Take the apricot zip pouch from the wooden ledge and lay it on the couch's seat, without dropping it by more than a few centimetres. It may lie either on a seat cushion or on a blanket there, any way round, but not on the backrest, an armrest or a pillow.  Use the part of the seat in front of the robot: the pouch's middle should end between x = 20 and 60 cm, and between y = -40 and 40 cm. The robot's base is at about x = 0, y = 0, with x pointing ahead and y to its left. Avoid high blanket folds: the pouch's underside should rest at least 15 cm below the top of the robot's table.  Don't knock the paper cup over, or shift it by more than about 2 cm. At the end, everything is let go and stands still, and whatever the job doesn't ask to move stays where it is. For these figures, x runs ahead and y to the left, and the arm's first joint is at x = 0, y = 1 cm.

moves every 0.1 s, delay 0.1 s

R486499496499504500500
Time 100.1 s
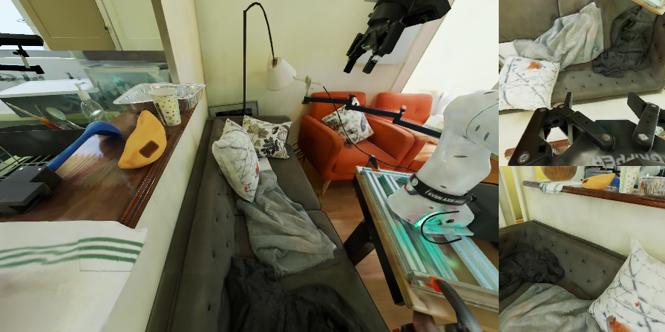C538 R578519385473595486506487401088e696468329

R471498491499508500500
R457497487498511500500
R461498489499509500500
R458497490498510500500
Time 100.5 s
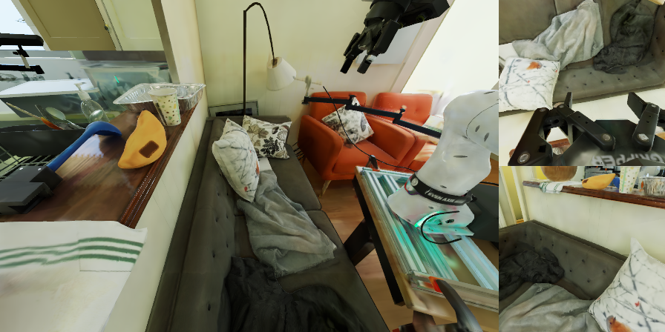C538 R573519382472595487499487401088e694467329

R456495491498511500500
R450493489498513501500
R459493492498510501500
R457493491498510500500
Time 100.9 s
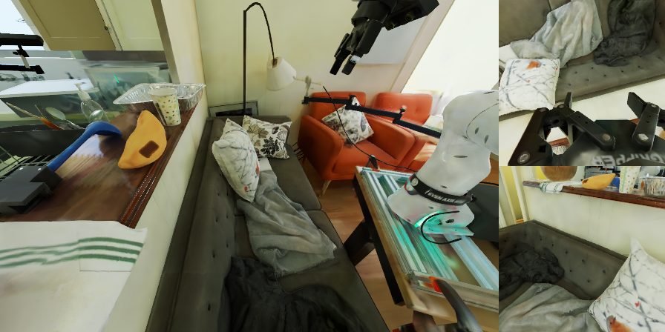C538 R562520379471595489489485402088e687462330

R455493491498511500500
R449492489497513501500
R458493491498510501500
R457494491498510501500
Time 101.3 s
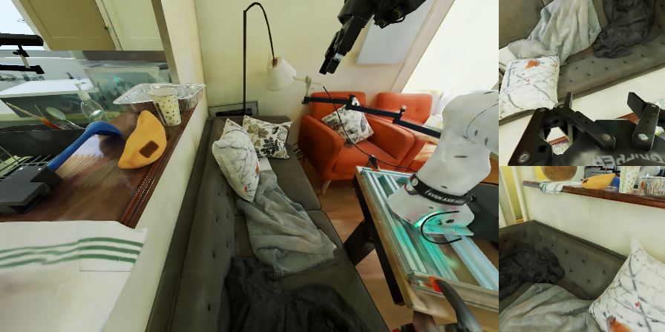C538 R551519376470595491478484404088e680458331

R455494490498511501500
R449494488497513501500
R458494490498510500500
R456495490497510500500
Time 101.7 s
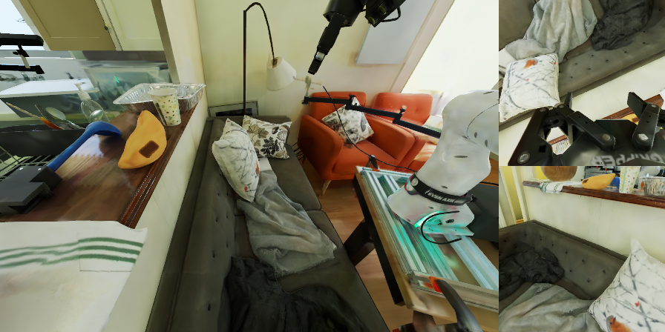C538 R540519373470595493468483407088e672455332

R453495490497511501500
R448494489497513501500
R458495490498510501500
R456496489498510501500
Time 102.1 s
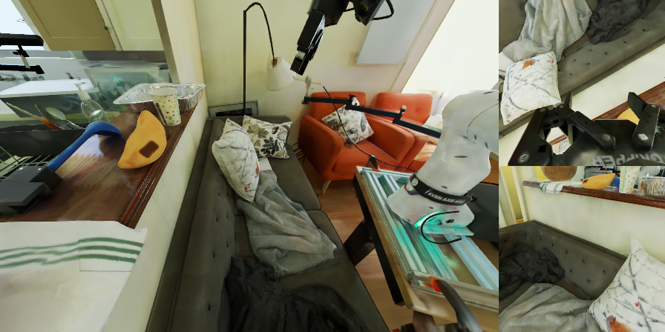C538 R529519370469595495459482411088e663453333

R453496489497511501500
R448495488497513501500
R457495490497510501500
R455496490497510501500
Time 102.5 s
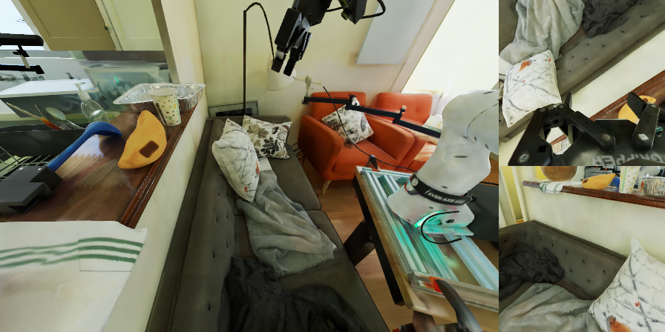C538 R518519367469595497450480416088e654451334

R453497490497511501500
R448497489498513501500
R457497491498510501500
R455498492499510500500
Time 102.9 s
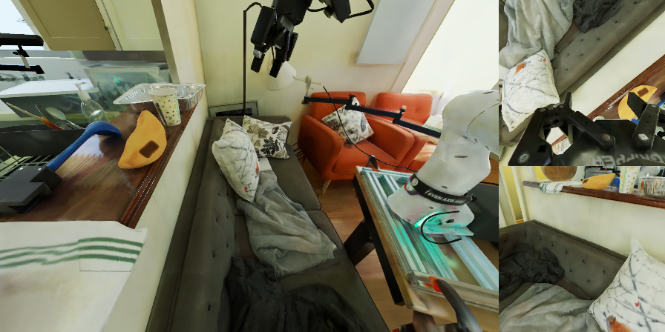C538 R505519362468595497440477423088e643451335

R453498494499511500500
R448498493500513500500
R457498494500510501500
R455499493500511501500
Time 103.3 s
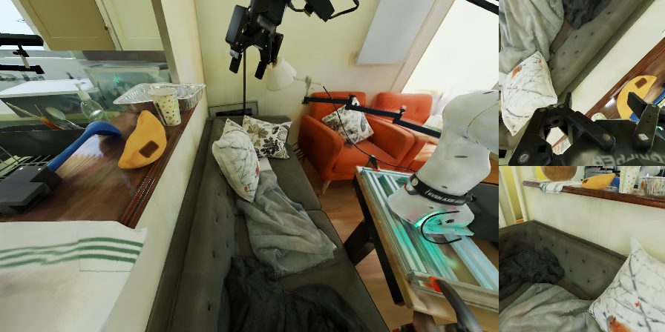C538 R496520360468595498433476429088e635452337

R453500493500511501500
R448499492500513500500
R457499493500510500500
R455501493499510500500
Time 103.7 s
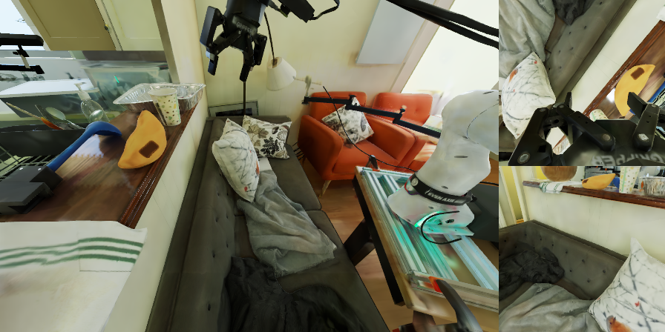C538 R483521356468595501425475438088e623455338

R455502493499511500500
R451502492499513499500
R461501493500510499500
R459503492500510498500
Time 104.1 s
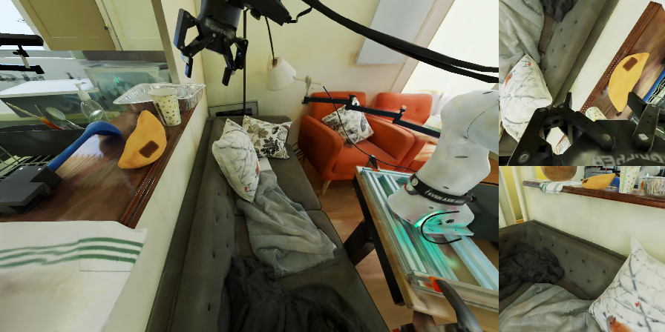C538 R473523354467594502420474446088e614458340

R457505493499511498500
R453505492499513498500
R462504495500510499500
R460508495500511499500
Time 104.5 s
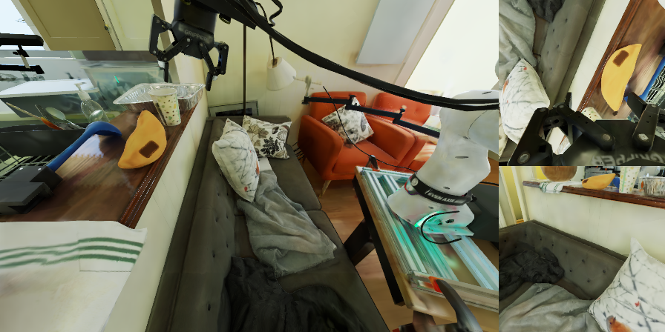C538 R462525351468595504415473454088e603464340

R459511496500512498500
R458511496500513498500
R463509497500511499500
R468512499501509499500
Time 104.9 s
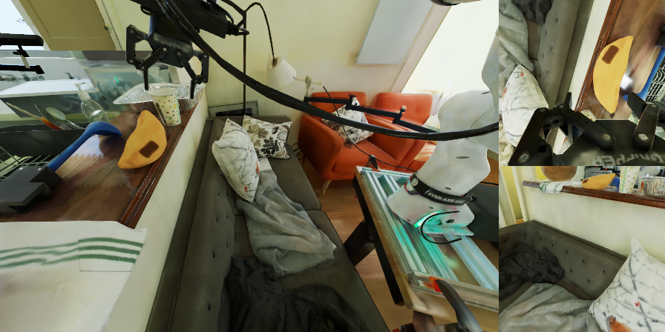C538 R452529349469595505411473464088e593472340

R474512501501507499500
R479511503501506499500
R483509503501505499500
R486507503502504499500
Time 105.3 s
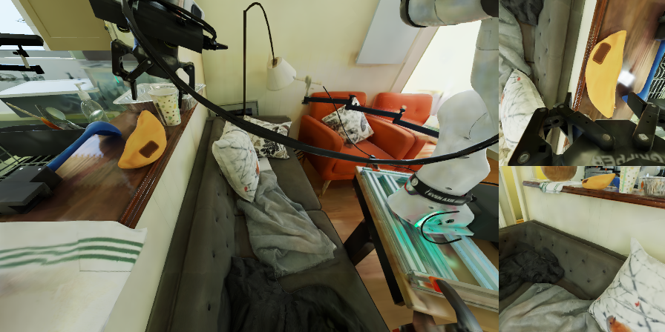C538 R444534348469595506409472470088e585479340

R489505502502504499500
R491503502502503499500
R492503502502503499500
R493503503502503499500
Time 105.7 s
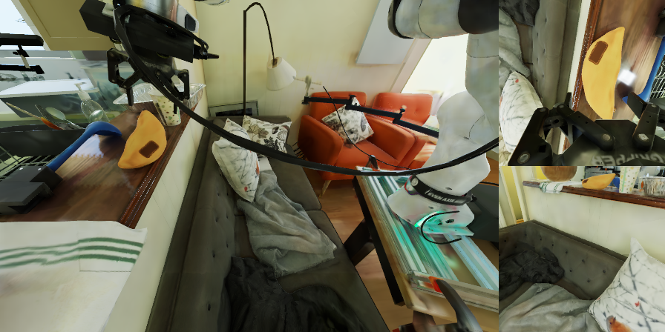C538 R441537348470595506408472472088e582484340

R493503503502503499500
R495501503502503499500
R497499502502502499500
R499497502502502499500
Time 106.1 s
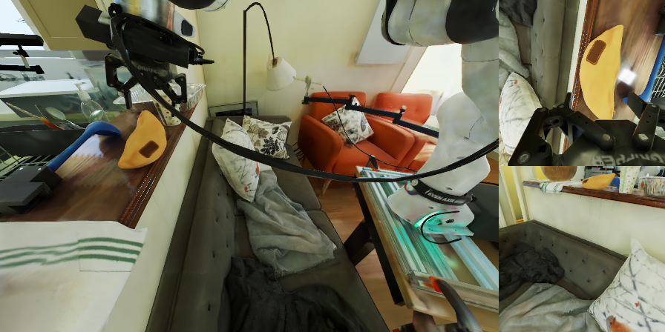C538 R439539348470595506408472473088e580486340

R500496503502502499500
R501495503502502499500
R501496503502502499500
R501496502
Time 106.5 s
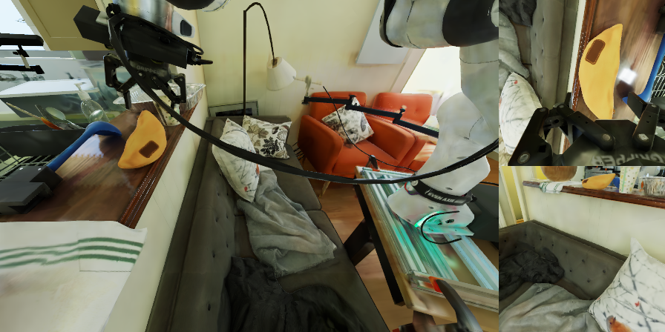C538 R439539348470595507407472474088e579487339

R500498501
hold
hold
hold
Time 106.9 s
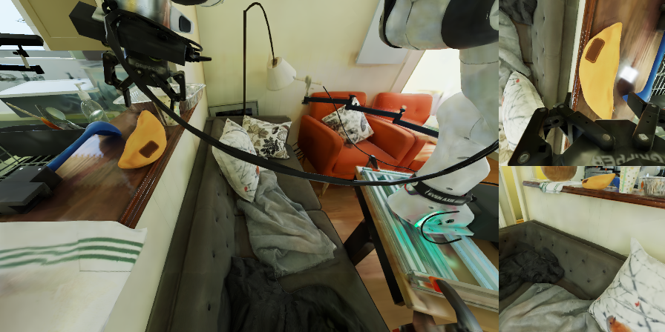C538 R439538348470595508407473475088e579488339

hold
hold
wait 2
R494513500504500501500
R488526501509501502500
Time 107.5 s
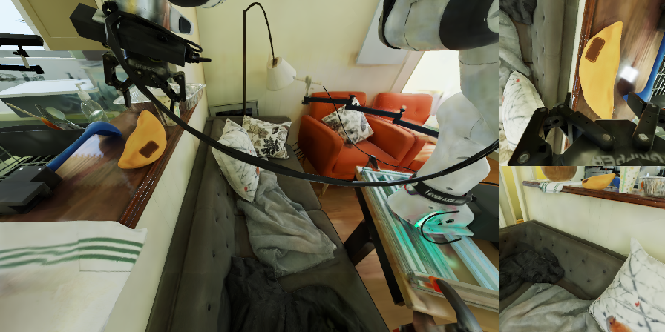C538 R439539349470595509407473475088e578488339

R481538500512502503500
R480537498511501504500
R481535500507500504500
R483528504503500504500
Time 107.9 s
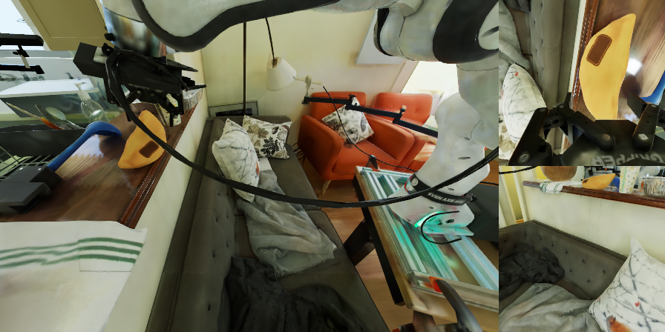C538 R436548349471594519407476474088e576492336

R486521508501500503500
R487517509
R487514506
R489514505
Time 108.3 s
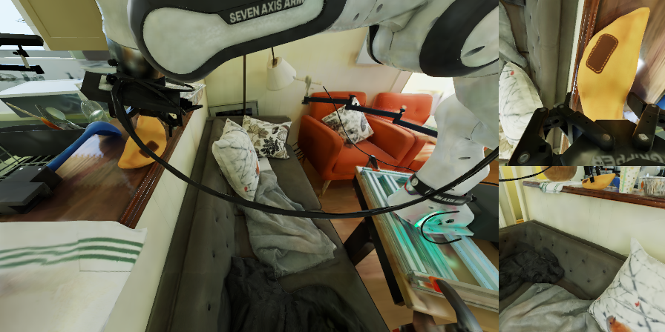C538 R433554350470593521407476473088e574496335

R490514505
R491513505
R491512505
R491511504
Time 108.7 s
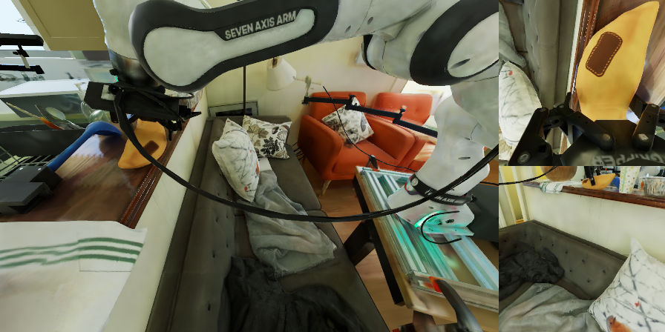C538 R432558350470593522407476473088e572499336

R492509504
R492507503
R493504503
R494503503
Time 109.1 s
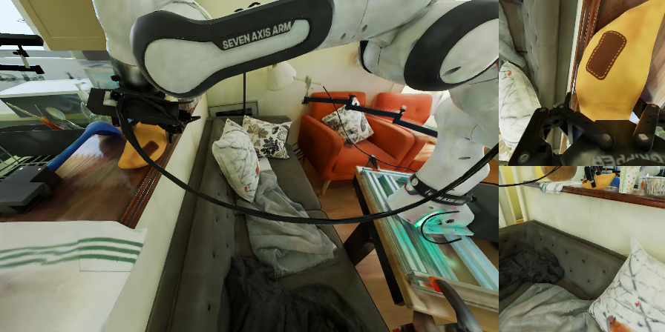C538 R431560351470593522407476474088e572500336

R494501503499499503500
R494501502499499503500
R496501502
R498502500
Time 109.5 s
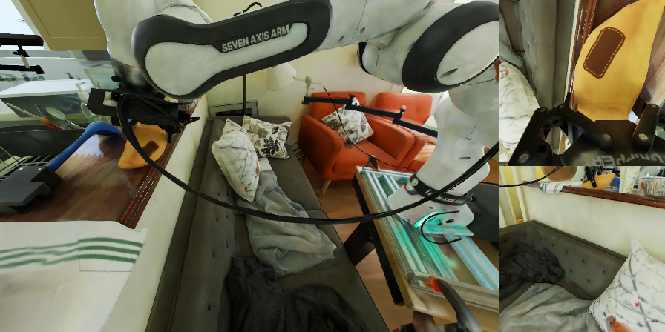C538 R430560352468592522407475473088e571501336

R500502499
R501502498
R502501497
R502500498
